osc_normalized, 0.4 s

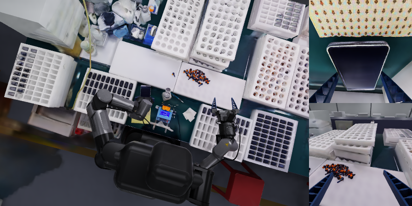R 435 -322 225, 93 25 -26, 26 -96 1, 101. L 332 167 6, 33 8 -94, -22 98 0, 78. Camera 245 76 1287, 5 1 -100, 27 -96 1

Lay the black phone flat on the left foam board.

[0.000, 0.000, 0.000, 0.000, 0.000, 0.000, -1.00, 0.086, 0.076, 0.384, -0.001, 0.003, -0.109, 0.26]
